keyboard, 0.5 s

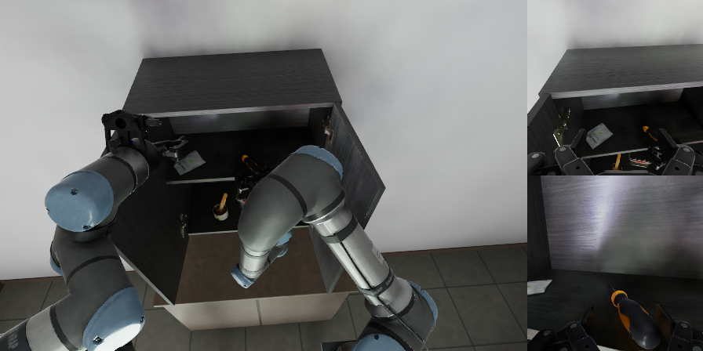R -70 789 685, -32 7 95, 95 0 32, 78. L -244 457 487, 7 45 89, 100 0 -8, 88. Camera 1156, -2 78 63, 100 3 0

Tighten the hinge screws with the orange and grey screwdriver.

R> a10 s5 q2 x33
